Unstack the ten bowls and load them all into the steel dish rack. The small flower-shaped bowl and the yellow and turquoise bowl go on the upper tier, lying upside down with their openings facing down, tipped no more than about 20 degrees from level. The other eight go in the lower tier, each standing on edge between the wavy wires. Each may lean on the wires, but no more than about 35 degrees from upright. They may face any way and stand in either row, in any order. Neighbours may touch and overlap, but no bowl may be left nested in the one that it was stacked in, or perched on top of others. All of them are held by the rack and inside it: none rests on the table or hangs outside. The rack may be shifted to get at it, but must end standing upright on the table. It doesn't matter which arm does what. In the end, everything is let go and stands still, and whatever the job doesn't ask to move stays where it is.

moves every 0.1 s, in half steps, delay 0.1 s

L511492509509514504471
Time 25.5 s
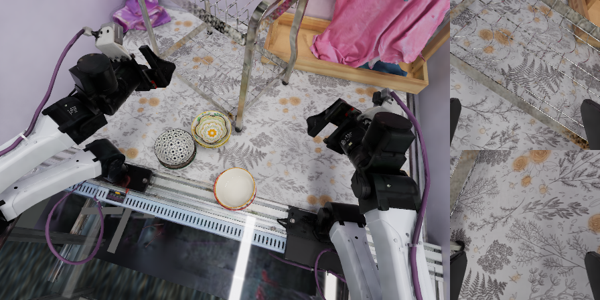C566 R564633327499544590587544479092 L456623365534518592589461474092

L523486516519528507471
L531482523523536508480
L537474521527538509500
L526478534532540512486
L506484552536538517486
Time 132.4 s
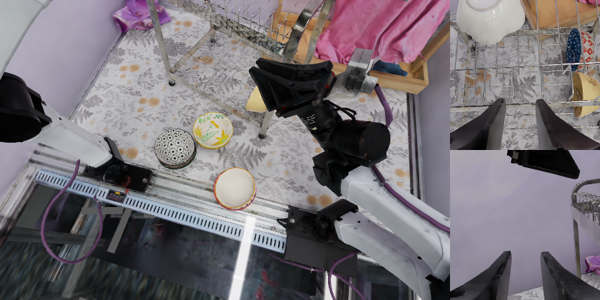C566 R515578323435442549551514585024 L489565362552538577582506442024

L466546437496484509500
L470552442496484509500
L470560444496484509500
L470566444498486509500
L469564446500486508500
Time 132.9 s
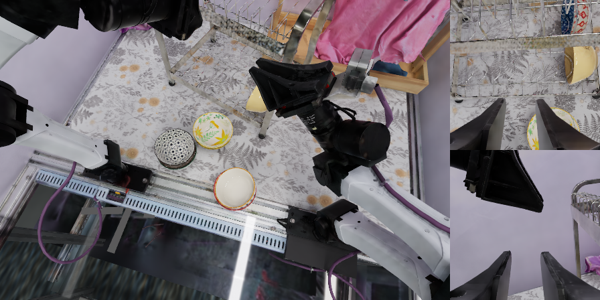C566 R515578323435442549551514585024 L486575347549543576582508443024

L467564449500486508500
L471540471502484506500
L472544474502484506500
L472552472502486508500
L472568458503490510500
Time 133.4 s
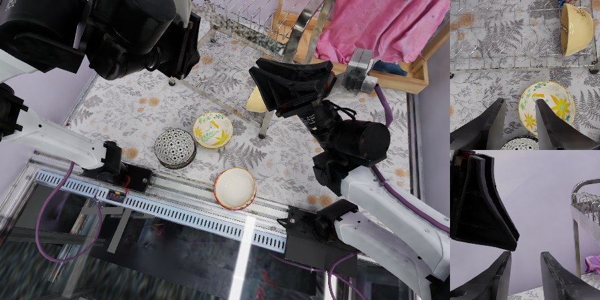C566 R515578323435442549551514585024 L485586336546547575582509444024

L475550469504490507500
L472548474504488507500
L471550477505488505500
L470566467506490509500
L472550474506492509500
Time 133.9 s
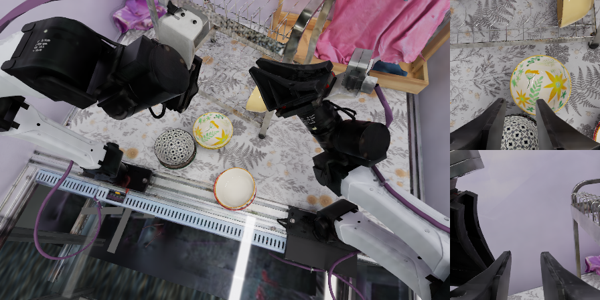C566 R515578323435442549551514585024 L483598327544552573581512443024

L471546479508490506500
L471550479508490506500
L471568469511492509500
L474550480510492508500
L474548482512490507500
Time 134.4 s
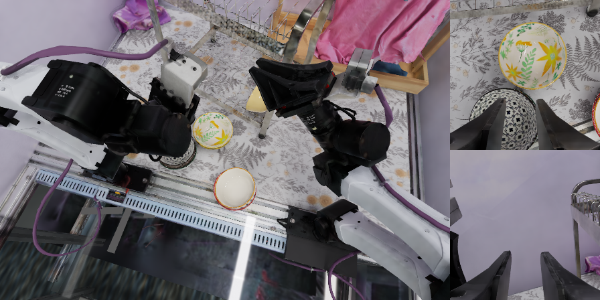C566 R515578323435442549551514585024 L481610317543555571580513441024

L472550483512490507500
L470564475515494508500
L468570465514498513500
L468566467513498511500
L468560465513498509500
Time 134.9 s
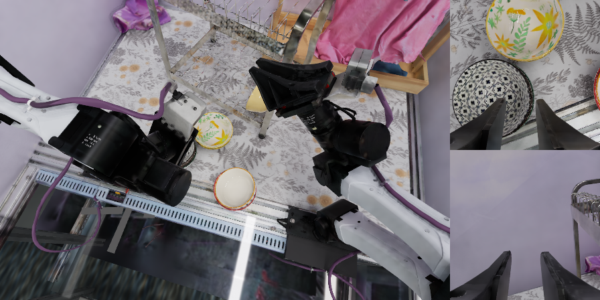C566 R515578323435442549551514585024 L478623309541557571579517441024

L471546477513498509500
L472544489515498510500
L473542501516498512500
L472542505516500514500
L474536505516502514500
